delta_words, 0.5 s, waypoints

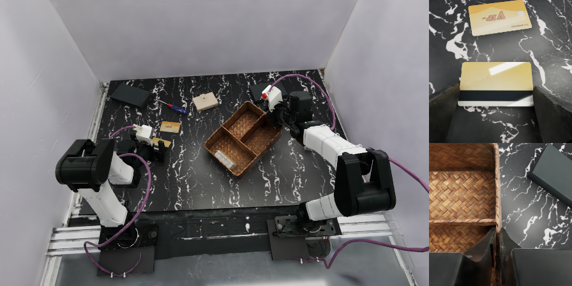R 201 722 560, -48 50 72, 69 -29 66, 5. L -251 847 499, 33 35 88, 94 -4 -33, 85. Camera 868, -1 86 52, 100 1 0

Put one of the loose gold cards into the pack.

R right 0 tipaway 0 close 5 L up 23 away 7 tipaway 5 close 4
